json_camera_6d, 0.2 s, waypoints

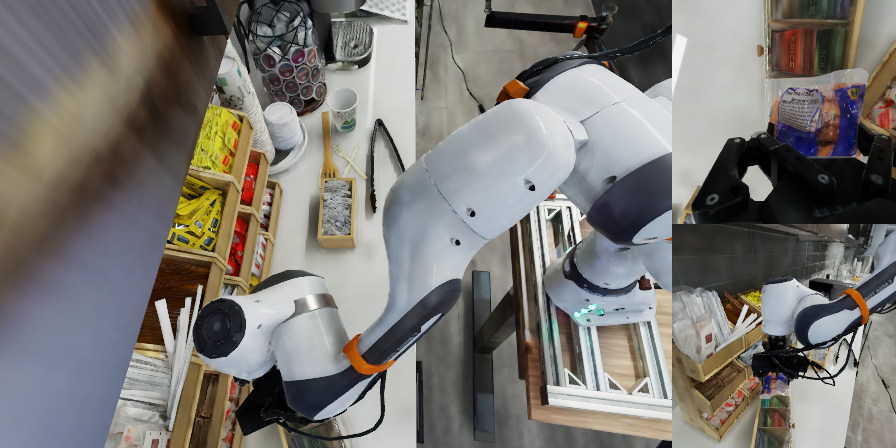R -98 274 763, 11 45 88, -93 37 -7, 81. Camera 932, -12 -45 -88
{"arm": {"position": [-0.098, 0.274, 0.763], "rotation": [0.361, 0.810, -0.461, -0.926, 0.372, -0.072], "gripper": 0.081}}

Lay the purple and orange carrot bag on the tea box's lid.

{"arm": {"position": [-0.098, 0.277, 0.762], "rotation": [0.361, 0.807, -0.467, -0.925, 0.373, -0.072], "gripper": 0.041}}
